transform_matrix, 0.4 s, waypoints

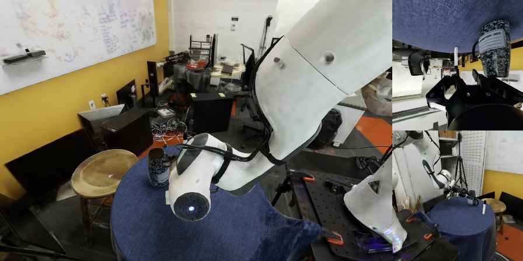R 629 -73 147, 31 -84 -44, 94 34 1, 44. Camera 489 387 602, 15 -80 -57, -98 -21 3
matrix: -0.140 0.940 0.310 0.629 0.416 0.340 -0.843 -0.073 -0.898 0.011 -0.439 0.147; gripper: 0.044

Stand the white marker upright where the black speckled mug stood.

matrix: -0.217 0.940 0.263 0.635 0.604 0.341 -0.721 -0.166 -0.767 0.003 -0.641 0.142
